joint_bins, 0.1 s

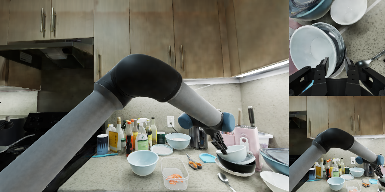R joints -204 -45 69 -137 -109 73, 789 -292 140, 20 -45 -87, -95 12 -29, 34. Camera 62 -241 398, 85 53 7, 53 -85 -3

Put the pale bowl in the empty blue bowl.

128 129 127 127 128 128 104
